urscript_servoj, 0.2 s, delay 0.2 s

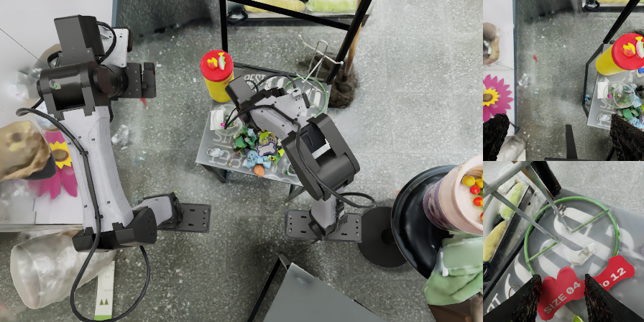R joints 38 110 63 -37 46 108, 342 -98 53, 50 -53 -69, -86 -39 -32, 42. L joints 13 77 99 -84 5 10, 273 261 318, 46 2 -89, 3 -100 -1, 94. Camera -30 -17 982, 20 4 -98, 6 -100 -3
servoj([0.6631, 1.9112, 1.0966, -0.6501, 0.8045, 1.8837]) # right
rq_move(141) # right
servoj([0.2270, 1.3422, 1.7240, -1.4707, 0.0889, 0.1694]) # left
rq_move(0) # left

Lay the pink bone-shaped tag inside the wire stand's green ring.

servoj([0.6043, 1.9783, 1.1229, -0.6362, 0.8144, 1.8543]) # right
rq_move(159) # right
